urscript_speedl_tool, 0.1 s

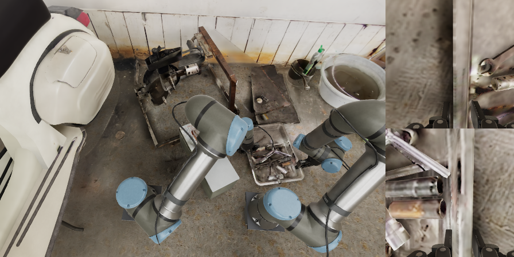R 649 1178 410, -26 96 -4, 95 26 14, 26. L 356 1179 497, 27 96 -10, 96 -26 14, 27. Camera 1202, 1 87 50, 100 -1 0

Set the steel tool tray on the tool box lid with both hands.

speedl(in_tool([0.000, -0.004, -0.012, 0.00, 0.00, 0.00]), a=5) # right
rq_move(255) # right
speedl(in_tool([-0.001, 0.004, -0.007, 0.00, 0.00, 0.00]), a=5) # left
rq_move(255) # left
